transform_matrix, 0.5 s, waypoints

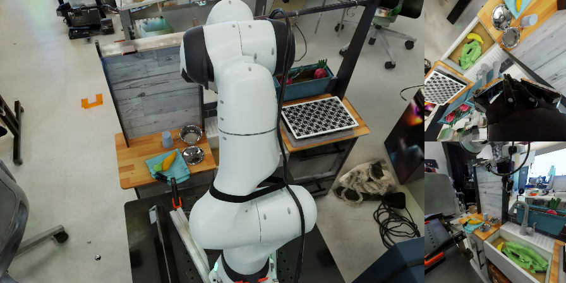R 667 -90 254, 27 -1 -96, 59 79 16, 2. Camera -274 148 1166, 60 -14 -79, -22 -98 0
matrix: -0.764 0.586 0.271 0.667 0.607 0.795 -0.009 -0.090 -0.221 0.157 -0.963 0.254; gripper: 0.002

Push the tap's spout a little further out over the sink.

matrix: -0.787 0.569 0.238 0.727 0.585 0.811 -0.003 -0.135 -0.194 0.137 -0.971 0.226; gripper: 0.000
